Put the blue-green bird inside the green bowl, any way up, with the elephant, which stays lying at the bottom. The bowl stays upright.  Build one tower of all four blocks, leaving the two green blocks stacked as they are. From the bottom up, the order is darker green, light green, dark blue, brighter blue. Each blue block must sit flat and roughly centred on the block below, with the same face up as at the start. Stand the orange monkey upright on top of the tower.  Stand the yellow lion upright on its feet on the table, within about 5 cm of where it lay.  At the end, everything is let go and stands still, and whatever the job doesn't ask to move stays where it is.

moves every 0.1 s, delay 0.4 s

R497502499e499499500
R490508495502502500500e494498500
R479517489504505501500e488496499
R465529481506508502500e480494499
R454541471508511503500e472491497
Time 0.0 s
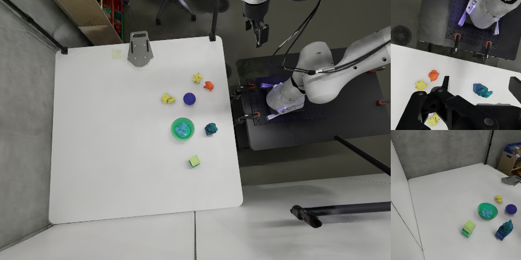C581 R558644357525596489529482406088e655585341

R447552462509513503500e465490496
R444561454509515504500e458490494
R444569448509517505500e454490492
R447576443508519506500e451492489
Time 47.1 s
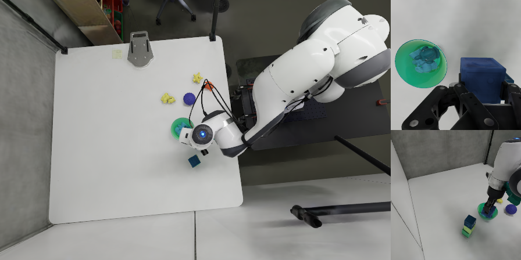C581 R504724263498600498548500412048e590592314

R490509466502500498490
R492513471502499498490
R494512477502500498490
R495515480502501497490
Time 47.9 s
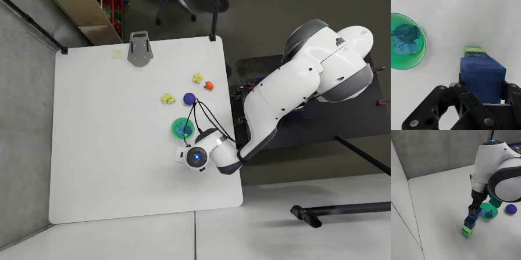C581 R500726247498600498552499415048e583598308

R498515490
R498514490
R498515490
R497514490
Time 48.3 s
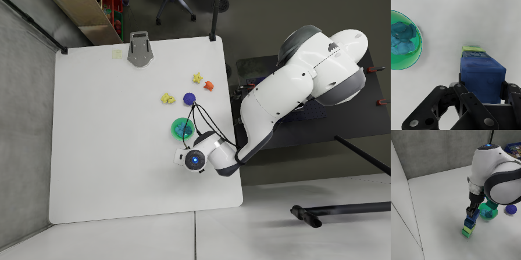C581 R499729245499600499552499415048e581600306

R497511490
R497508490
R497506490
R497505490
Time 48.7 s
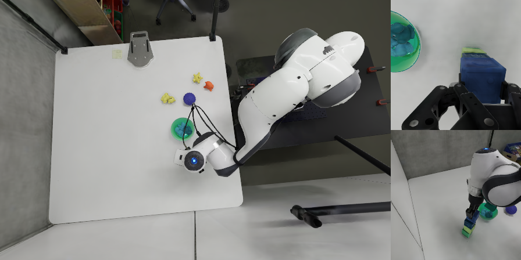C581 R500732245501600499552499415048e580602305

R497505490
R497505492
R497505496
R498503499
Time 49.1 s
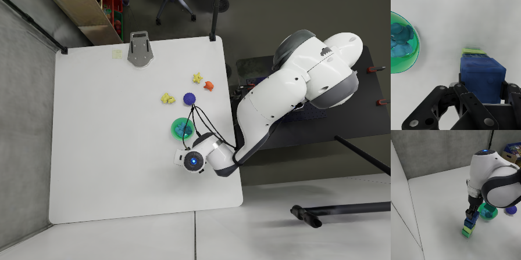C581 R499732245501600499552499414048e579603305

R498501502
R500499502
R501498502
R502498502
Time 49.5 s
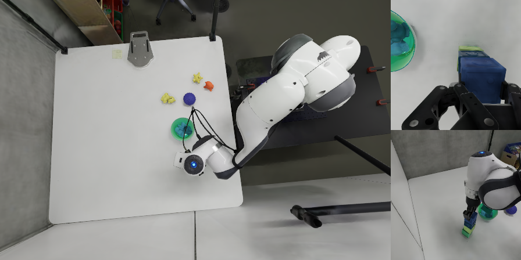C581 R499734242500600500551500414048e578604303

R503498501
R503498501
R503498501
R502498501
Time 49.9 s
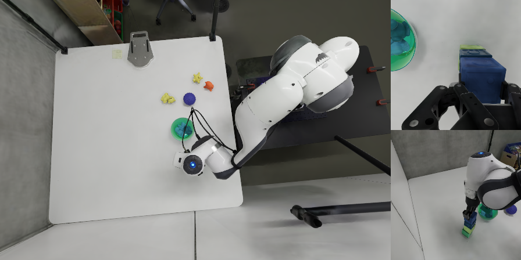C581 R498734242500600500551500414048e578604303

R502498501
R501498501
R501498501
R500500501
R499503500
R499503500500500500528
R499504500500500500528
R499504500500500500528
R499504500500500500522
R499504500500500500513
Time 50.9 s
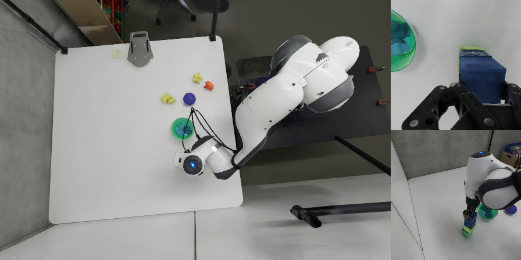C581 R498734242500600500551500414048e578604303

R499504500500500500505
R499503500
R499503500
R499503500
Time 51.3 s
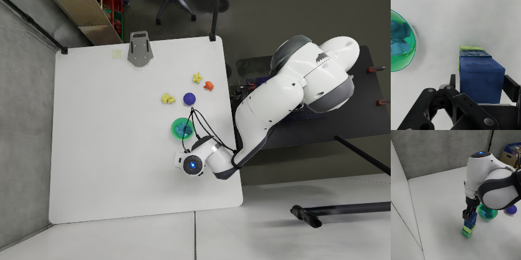C581 R498734243500600500551500414077e578604303

R499503500
R499502500
R498501500
R498500499
R498485499499500501510
